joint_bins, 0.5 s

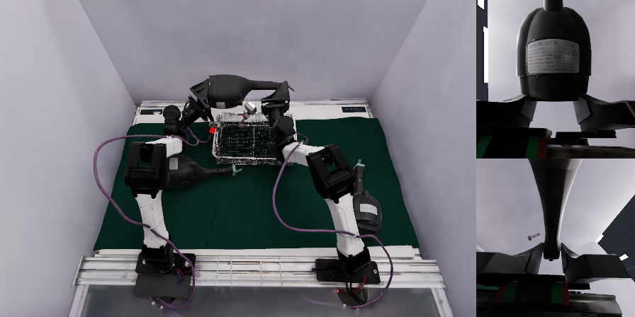R joints 29 132 87 68 23 -105, 582 -94 277, 93 8 36, -36 6 93, 39. L joints -3 121 75 63 45 91, 574 182 274, 64 -74 20, 30 0 -95, 73. Camera -172 13 964, 54 6 -84, 5 -100 -4

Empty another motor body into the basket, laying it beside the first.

124 140 149 148 112 118 0 127 139 141 157 125 128 95
